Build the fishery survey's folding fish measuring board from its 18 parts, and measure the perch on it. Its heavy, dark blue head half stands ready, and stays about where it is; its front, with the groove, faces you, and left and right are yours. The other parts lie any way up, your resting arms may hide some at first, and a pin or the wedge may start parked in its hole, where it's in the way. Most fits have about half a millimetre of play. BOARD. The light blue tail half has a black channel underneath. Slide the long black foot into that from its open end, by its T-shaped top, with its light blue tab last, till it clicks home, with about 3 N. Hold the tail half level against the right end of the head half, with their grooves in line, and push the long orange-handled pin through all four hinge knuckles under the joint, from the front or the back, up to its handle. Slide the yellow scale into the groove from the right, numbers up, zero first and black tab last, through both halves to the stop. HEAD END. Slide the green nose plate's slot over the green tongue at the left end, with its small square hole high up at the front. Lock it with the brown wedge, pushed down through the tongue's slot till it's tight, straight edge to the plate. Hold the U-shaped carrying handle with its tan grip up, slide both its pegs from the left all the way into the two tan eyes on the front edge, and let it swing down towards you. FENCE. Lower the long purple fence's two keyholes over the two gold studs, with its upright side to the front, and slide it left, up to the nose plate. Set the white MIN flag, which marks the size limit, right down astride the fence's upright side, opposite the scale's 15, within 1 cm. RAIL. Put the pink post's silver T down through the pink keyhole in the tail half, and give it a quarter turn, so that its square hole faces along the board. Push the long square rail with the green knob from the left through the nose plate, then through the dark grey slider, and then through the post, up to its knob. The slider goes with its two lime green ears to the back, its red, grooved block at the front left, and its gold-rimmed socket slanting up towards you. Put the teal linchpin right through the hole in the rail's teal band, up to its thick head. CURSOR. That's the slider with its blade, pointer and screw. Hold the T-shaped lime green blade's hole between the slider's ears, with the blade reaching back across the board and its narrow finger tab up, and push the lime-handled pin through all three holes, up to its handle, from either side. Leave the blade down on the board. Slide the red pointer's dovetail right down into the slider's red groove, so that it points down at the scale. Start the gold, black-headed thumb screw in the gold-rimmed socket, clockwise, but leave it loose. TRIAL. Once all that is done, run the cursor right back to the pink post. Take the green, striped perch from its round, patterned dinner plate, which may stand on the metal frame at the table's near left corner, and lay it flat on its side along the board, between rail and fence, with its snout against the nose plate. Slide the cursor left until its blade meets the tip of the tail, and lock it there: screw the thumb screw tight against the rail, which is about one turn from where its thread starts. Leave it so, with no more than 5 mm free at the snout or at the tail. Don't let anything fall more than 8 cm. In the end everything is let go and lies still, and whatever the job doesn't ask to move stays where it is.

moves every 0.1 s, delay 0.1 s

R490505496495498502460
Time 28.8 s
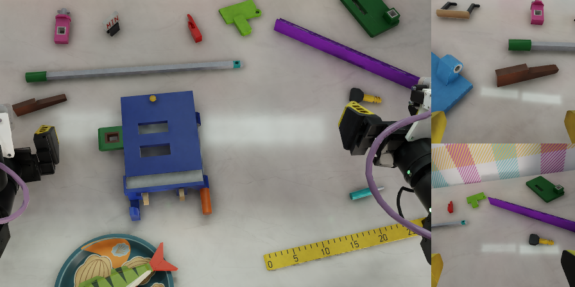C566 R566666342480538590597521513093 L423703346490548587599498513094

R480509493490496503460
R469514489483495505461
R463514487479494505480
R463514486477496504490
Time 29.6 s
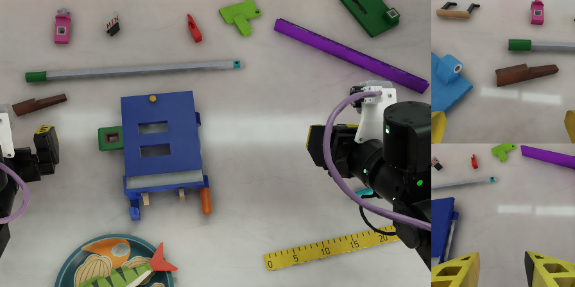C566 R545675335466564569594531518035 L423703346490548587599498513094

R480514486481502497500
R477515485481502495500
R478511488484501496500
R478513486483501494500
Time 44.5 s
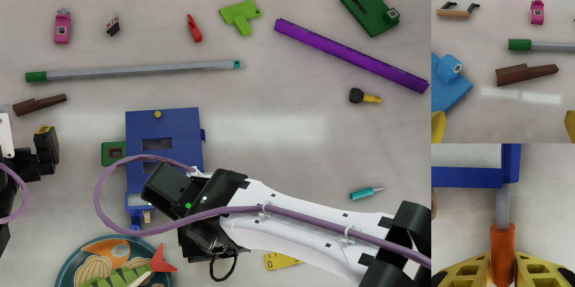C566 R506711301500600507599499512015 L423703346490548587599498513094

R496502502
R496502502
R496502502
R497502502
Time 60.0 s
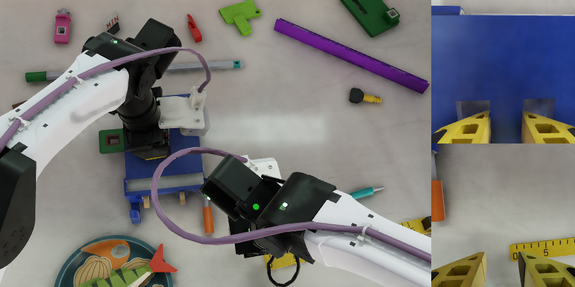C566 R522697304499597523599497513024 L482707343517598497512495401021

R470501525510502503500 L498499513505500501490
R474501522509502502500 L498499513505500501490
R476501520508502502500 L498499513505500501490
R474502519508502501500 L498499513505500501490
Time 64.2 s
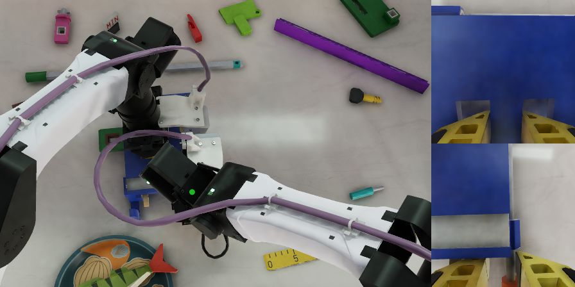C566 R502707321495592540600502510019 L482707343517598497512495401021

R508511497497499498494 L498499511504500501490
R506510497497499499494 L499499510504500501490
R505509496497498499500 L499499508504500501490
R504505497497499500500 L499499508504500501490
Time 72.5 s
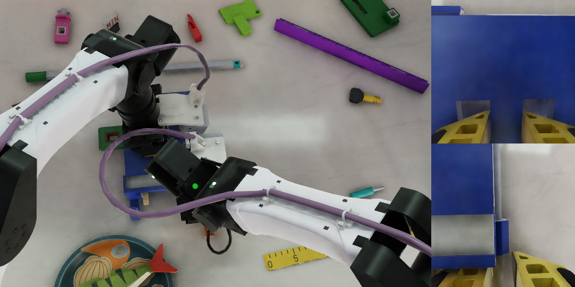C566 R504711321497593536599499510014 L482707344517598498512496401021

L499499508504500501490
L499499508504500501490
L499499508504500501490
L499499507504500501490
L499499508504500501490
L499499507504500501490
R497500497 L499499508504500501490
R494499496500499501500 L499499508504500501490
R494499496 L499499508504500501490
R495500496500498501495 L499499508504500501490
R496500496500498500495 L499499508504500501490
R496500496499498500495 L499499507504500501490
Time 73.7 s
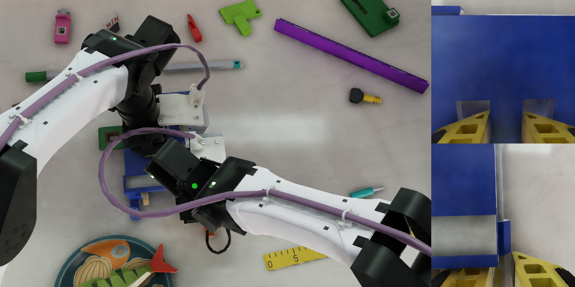C566 R504710321496593536599500510011 L482707344517598498512496401021

R497500496499498500495 L499499507504500501490
R497500496500499500495 L499499508504500501490
R498501496500499500495 L499499508504500501490
R498501496500499500495 L499499508504500501490
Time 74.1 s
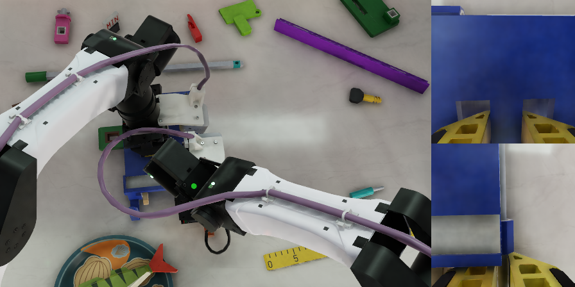C566 R504710321496593536599500510006 L482707344517598498512496401021

R498501497500499500509 L499499507504500501490
R498501497 L499499508504500501490
R498501497 L499499508504500501490
R498500497 L499499508504500501490
R499500498 L499499508504500501490
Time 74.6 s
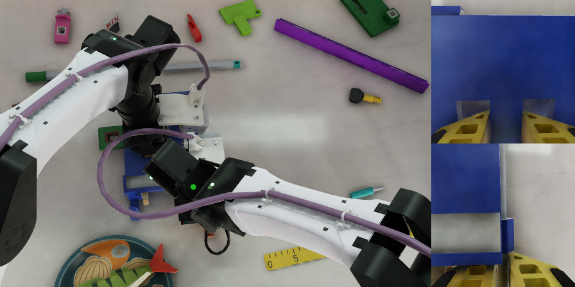C566 R504710321496593536599500510007 L482707344517598498512496401021

R499500498 L499499508504500501490
R498500498 L499499508504500501490
R499500498 L499499508504500501490
R499500499 L499499508504500501490
L499499507504500501490
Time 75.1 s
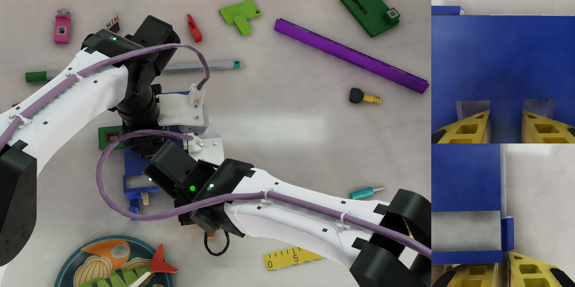C566 R504710321497593537599499511007 L482707344517598498512496401021

L499499507504500501490
L499499508504500501490
L499499507504500501490
R500501496499499501500 L499499507504500501490
R500502492498499500500 L499499508504500501490
R501502488 L499499508504500501490
R501501485 L499499507504500501490
R502501481 L499499508504500501490
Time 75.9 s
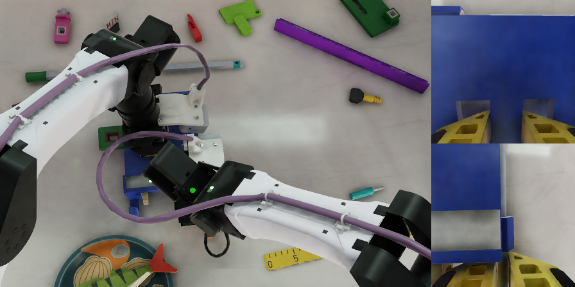C566 R504710321497592538599499510007 L482707344517598498512496401021

R502502478496499500500 L499499508504500501490
R502501478495499500500 L499499508504500501490
R503501476494498499500 L499499508504499501490
R503501474493498499500 L500499507504499500490
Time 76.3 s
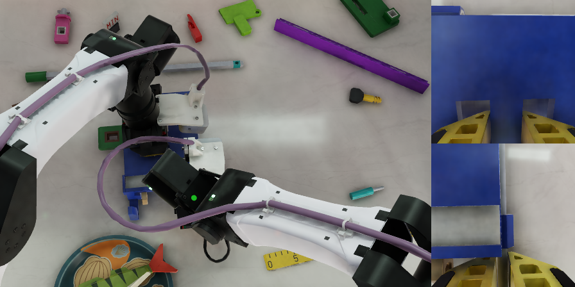C566 R503710320496591541600500509007 L482707344517598498511496401021

R503501477493498499500 L500499507504499500490
R503501478494498500500 L500499507504499500490
R503501477494498500500 L500499507504499500490
R504501478494498499500 L500500507504499501490
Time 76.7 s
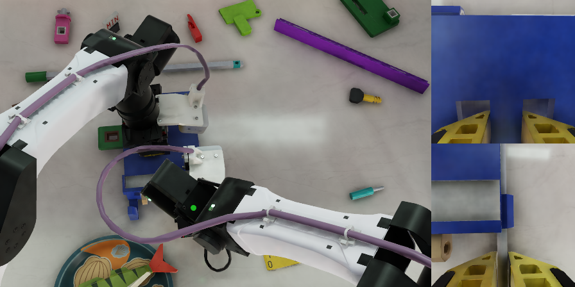C566 R504710317496591541600500510007 L482707344517598498511496401021

R503501480494498499500 L500499507504499500490
R503501483493499499500 L500499507504499500490
R503501484493498499500 L500499507504499500490
R503501485493498499500 L500499507504499500490
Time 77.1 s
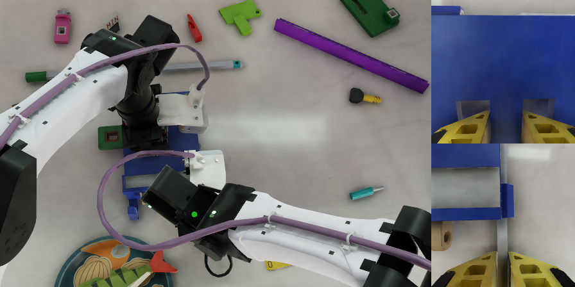C566 R504710315496591541600500509007 L482707344517598498511496401021

R503500485494498499500 L500499507504499501490
R503501485494498499500 L500499507504499500490
R503501486494498499500 L500499507504499500490
R502501491495499500500 L500499507504499500490
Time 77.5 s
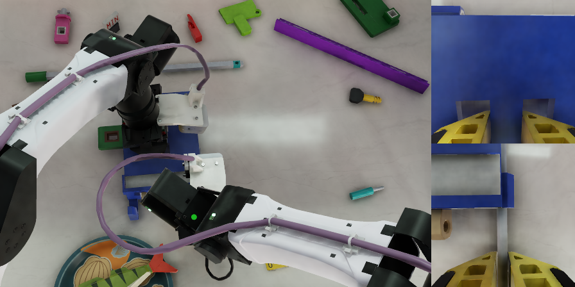C566 R504710313496592539599500511007 L482707344517598498511496401021

R502501497 L500500507504499500490
L500499507504499500490
R500501502 L500499507504499500490
R500500503 L500499507504499500490
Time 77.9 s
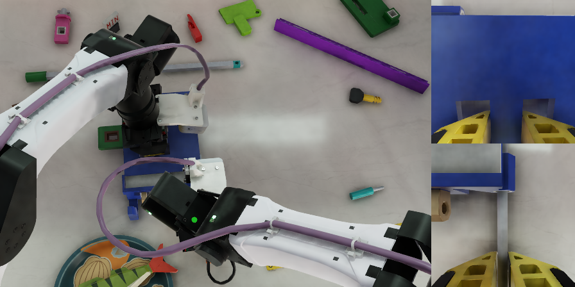C566 R504710311496593535599500511007 L482707344517599498511496401021

R500500503 L500499507504499500490
R501500503 L500499507504499501490
R500500503 L500499507504499500490
R500500503 L500499507504499500490
R500500503 L500499507504499500490
R501500503 L500499507504499500490
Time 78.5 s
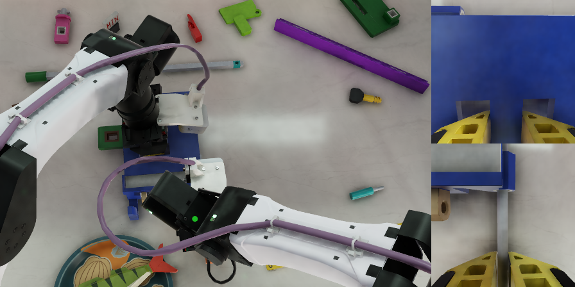C566 R504711311495594535599501511007 L482707344517599498511496401021

R501500503 L500499507504499500490
R501501498 L500499507504499500490
R502502494 L500499507504499500490
R502501491 L500499507504499500490
R503501487 L500499507504499500490
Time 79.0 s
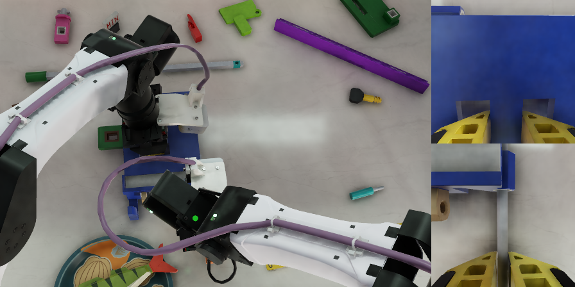C566 R504711311495594534599501511007 L482707344517599498511496401021

R503501484 L500499507504499500490
R503501481 L500499507504499500490
R503501478 L500499507504499500490
R504501476 L500499507504499500490
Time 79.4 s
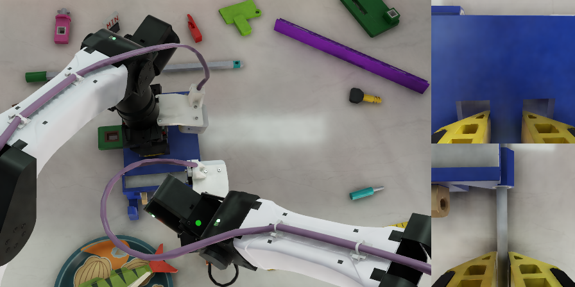C566 R504711310494593536599503510007 L482707344517598498511496401021

R503501479 L500499507504499500490
R503501480 L500499507504499500490
R503500481 L500499507504499500490
R504501481 L500499507504499500490
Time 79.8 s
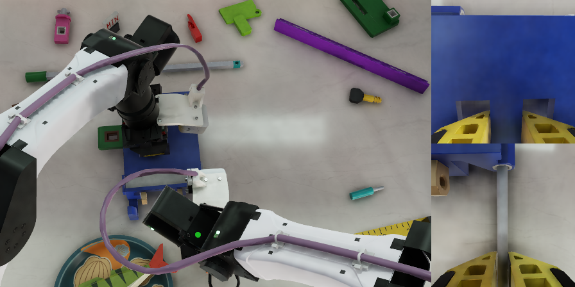C566 R504711307494593536599502510007 L482707344517599498511496401021

R504501480 L500500507504499500490
R504500480 L500499507504499500490
R504500481 L500499507504499500490
R504500483 L500499507504499500490
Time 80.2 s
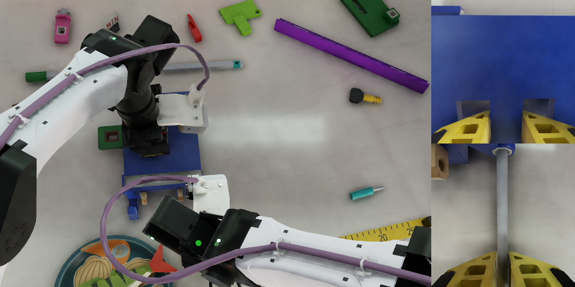C566 R505711304494593536599502510007 L482707344517599498511496401021

R504500486 L500500507504499500490
R503500489 L500500507504499500490
R503500490 L500499507504499500490
R503500490 L500499507504499500490
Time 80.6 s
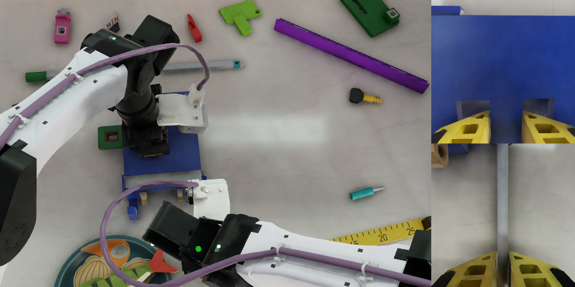C566 R505711303494593536599502511007 L482707344517599498511496401021

R503500490 L500500507504499500490
R504500491 L500499507504499500490
R504500492 L500499507504499500490
R503500495 L500499507504499500490
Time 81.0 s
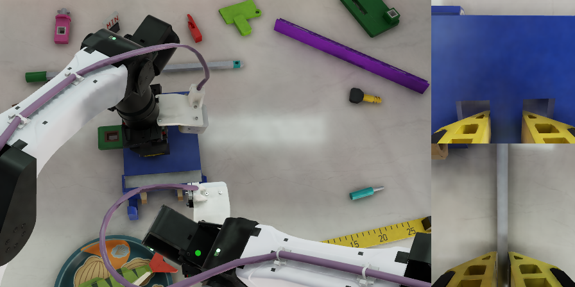C566 R505711301494593536599502511007 L482707344517599498511496401021

R502500498 L500499507504499500490
L500500507504499500490
R501500503 L500499507504499500490
R501499504 L500500507504499500490
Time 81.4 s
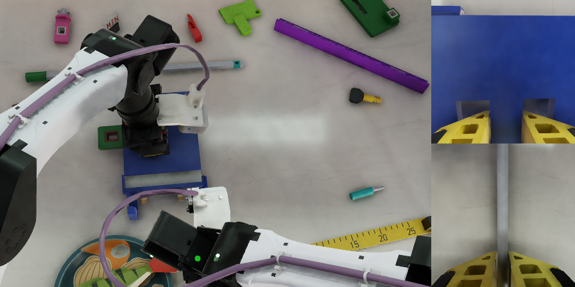C566 R505711299495594534599501512007 L482707344517599498511496401021

R501499504 L500499507504499500490
R500499504 L500499507504499500490
R500499504 L500499507504499500490
R500499503 L500499507504499500490
R500499503 L500499507504499500490
R500499503 L500499507504499500490
R500499503501500500515 L500500505504498501490
R500499503501500500515 L500500503504498501490
R502493503502501500509 L500500503504499501514
R503486503 L500500503504499501506
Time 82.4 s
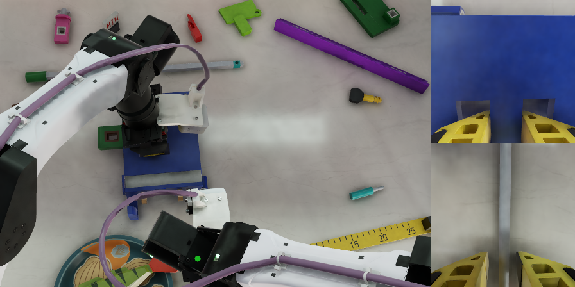C566 R505711299494594533599502512021 L482707344517599498511496401022

R504476501 L498494504504498501505
R504467499 L497488504504499501500
R503461499 L495477503503499501500
R501459498 L494465502503499501500
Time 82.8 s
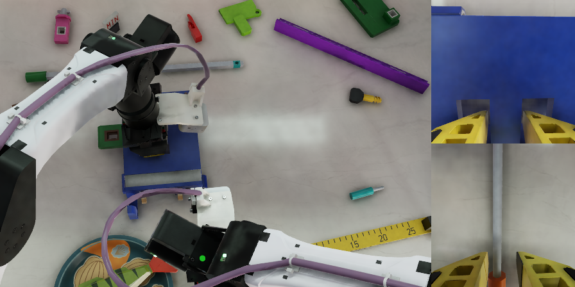C566 R506706298494594533599502513021 L482706344517599499511497401027

R502471499 L493461501503499500500
R503483501501502498500 L495462498
R504492502501503498500 L497464497
R502494504502503499500 L499463496503500499500
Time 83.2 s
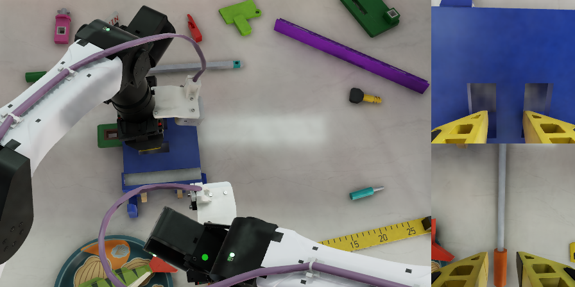C566 R507699297494594533599502514021 L479703347515599501514499401027

R499493505502503500500 L502467486
R498493505502503500500 L507469477497504499500
R498494505503503500500 L508468475496504498500
R499497504502502500500 L508470472495504498500
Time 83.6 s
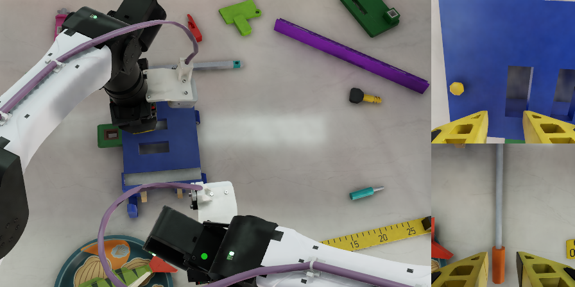C566 R507698297494594533599502513021 L477699353514599508517505402027

R502500503 L507473469494505499500
R502500503 L506475468493505499500
R501500502 L507475468493505499500
R501500502 L507476469494505499500
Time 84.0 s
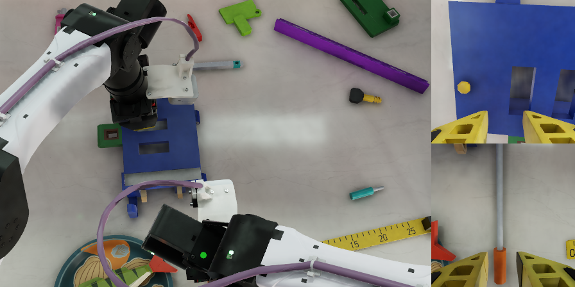C566 R507697297495594534599502512021 L477698353515599509517506402027

L507477469493505499500
L505478471494504499500
L505482474494504498500
L505489479494503499500
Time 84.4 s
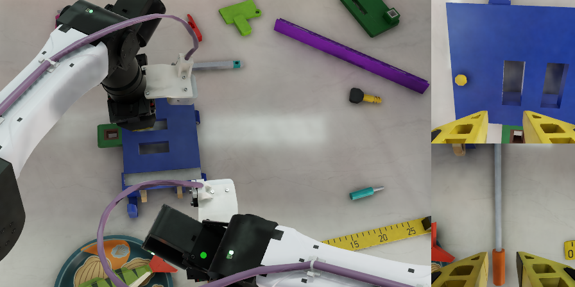C566 R507697297495594534599501512021 L477693351515599508515505401027

L502498484494502500500
L499505491495500501500
L498506495497500501500
L499506499
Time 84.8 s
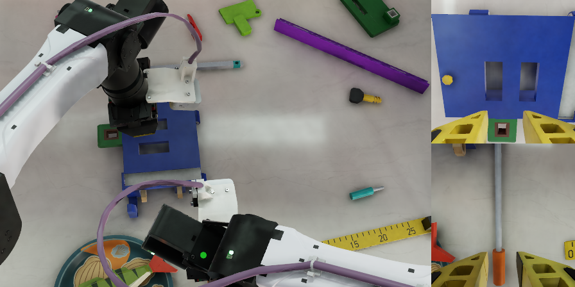C566 R507697297495594534599501512021 L478690346516599504513502401027

L499505500
L499505500
L499505500
L499505500
L499505500
L499505500
L499505500
L499505500
L500504501
L500503501
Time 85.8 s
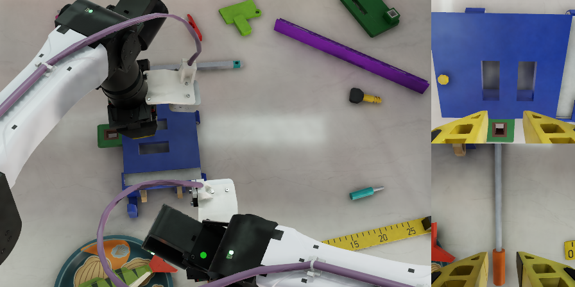C566 R507697297495594534599501512021 L478691346516599503513501401027

L500503501
L500503501
L500502502
L501501502
L501501502
L501501502
L500501502
L500501502
hold
L491500499499492500528
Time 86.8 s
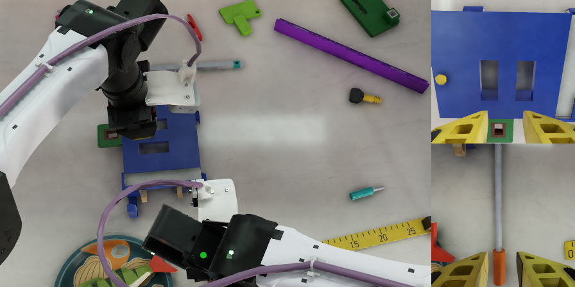C566 R507697297495594534599501512021 L478691346516599502513500401027

L483498497498485500528
L472495495497478500515
L466486497499473500500
L462476501502470499500
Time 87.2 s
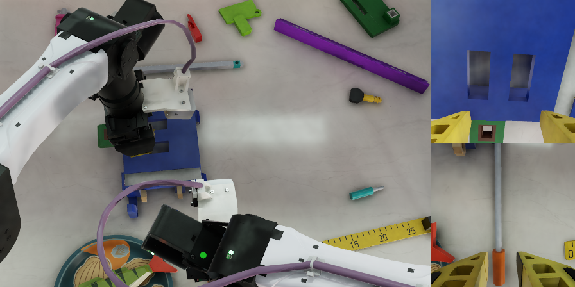C566 R507697297495594534599501512021 L474696343513599497523494403055

L462469503505469499500
L463469502505469499500
L462473501504469500500
L461476501503469501500
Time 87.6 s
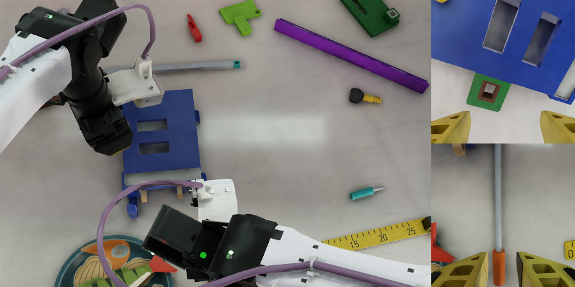C566 R507697297495594534599501512021 L463693342513599499549493413055

L460477500503469502500
L459477499503469502500
L459477498503469502500
L459476497503469502500
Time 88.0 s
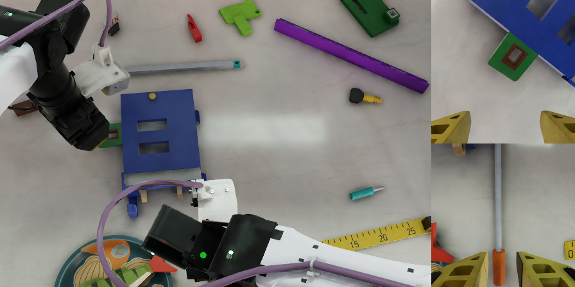C566 R507697297495594534599501512021 L453691342512599501571492430055

L459477496503469502500
L458477494502469502500
L458478493502469503500
L458478492501470503500
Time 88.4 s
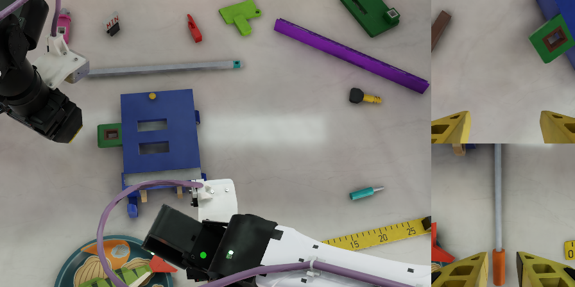C566 R507697297495594534599501512021 L442689342511599504588492452055

L458479490500470503500
L458479488500470503500
L458479486499469503500
L459478485499469503500
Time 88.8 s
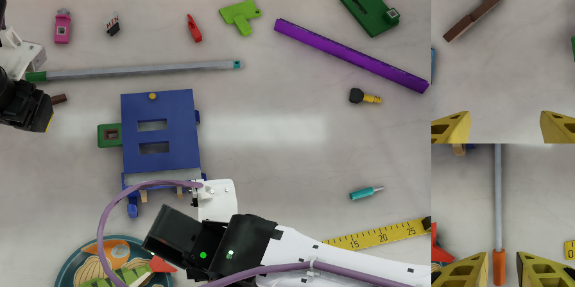C566 R507697297495594534599501512021 L430687342509599506597493478055

L459478485499469503500
L459478486500469503500
L459477486500470503500
L459475487501470504500
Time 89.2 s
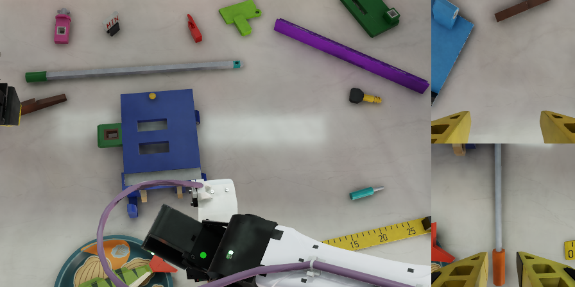C566 R507697297495594534599501512021 L419686340507600505600493507055

L460474487501470504500
L460472489501469504500
L460470490502469504500
L459472490501469504500
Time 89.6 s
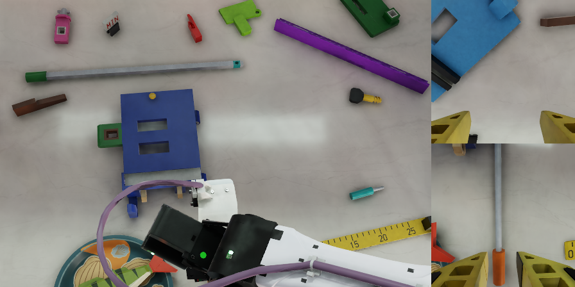C566 R507697297495594534599501512021 L408684338505600505594494534055

L460475488500470504500
L460478488499470504500
L462481488498470504500
L472486489497477503500
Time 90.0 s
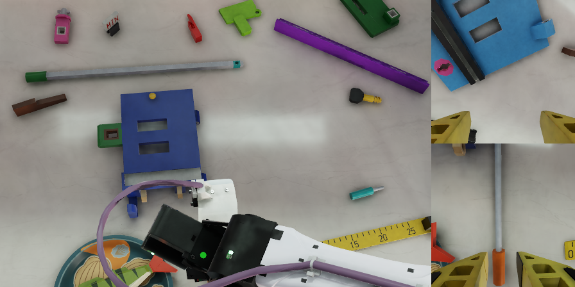C566 R507697297495594534599501512021 L396679337502600508581494558055

L475490489497479503500
L477492488496481502500
L476491489497481502500
L478490490497484503500
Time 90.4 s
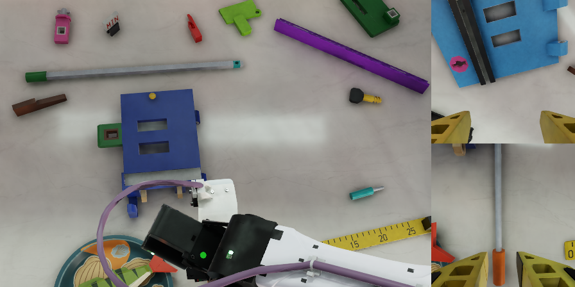C566 R507697297495594534599501512021 L390677336500600508569494572055

L481491490497486503500
L484491490497488503500
L484492490497488503500
L483492489497488503500
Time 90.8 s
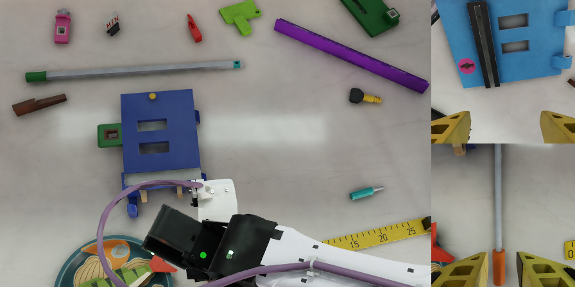C566 R507697297495594534599501512021 L386677336499600507561495579055

L483491490497488503500
L484491490497489503500
L487492491497491503500
L491493490497493503500
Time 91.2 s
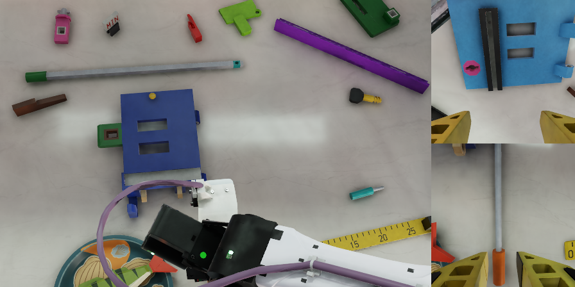C566 R507697297495594534599501512021 L383676336499600507555495583055

L492494490497495503500
L493493490497495503500
L493493490497496503500
L493493491497496502500
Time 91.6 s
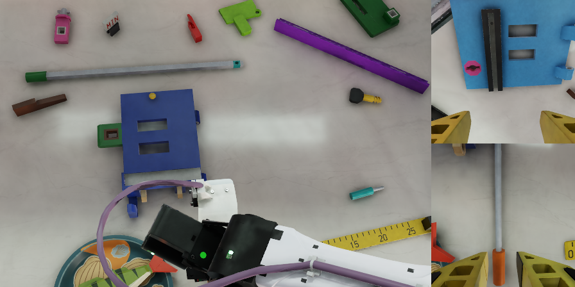C566 R507697297495594534599501512021 L383676335498600506554495584055

L494494492498496502500
L495496495499497502500
L498498496
L500499498
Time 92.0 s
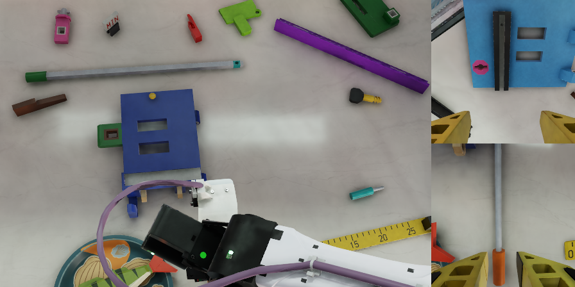C566 R507697297495594534599501512021 L381675334496600504551498586055

hold
hold
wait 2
L502508500500501500500
L502517501
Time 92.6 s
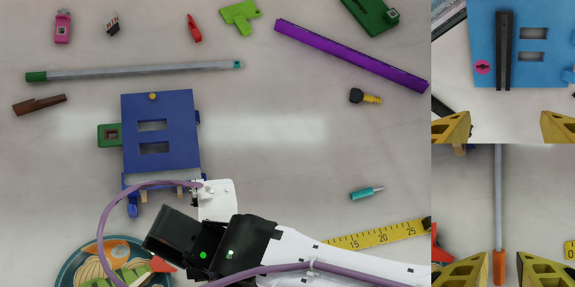C566 R507697297495594534599501512021 L381675333496600503550499586055

L502531502
L499536507502502501500
L497530511505502502500
L495524515507502503500
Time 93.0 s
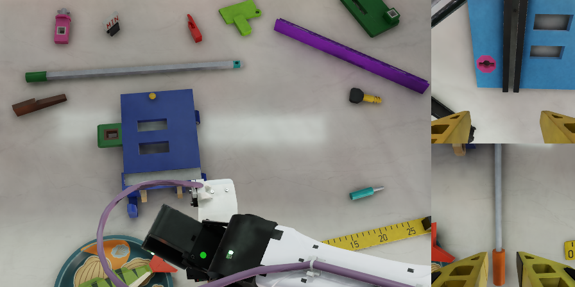C566 R507697297495594534599501512021 L382685330499600497550503586055

L496521516507502504500
L496520514506501503500
L497517513505501503500
L497514512504501502500
